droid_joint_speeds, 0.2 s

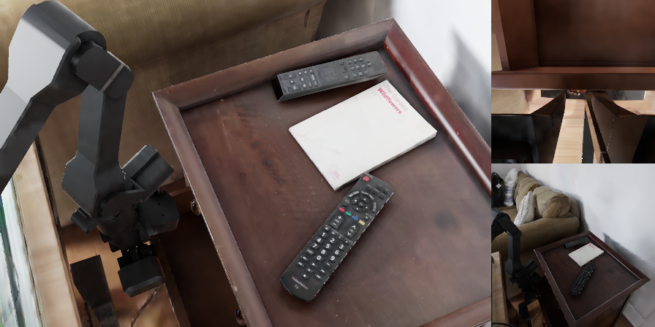R joints 27 145 35 28 1 26, 212 106 86, 12 4 -99, 3 -100 -3, 33. Camera 236 -339 1013, 18 50 -85, 94 -34 0

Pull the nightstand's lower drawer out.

[-0.02, -0.30, -0.11, -0.18, 0.01, -0.04, 0.62]
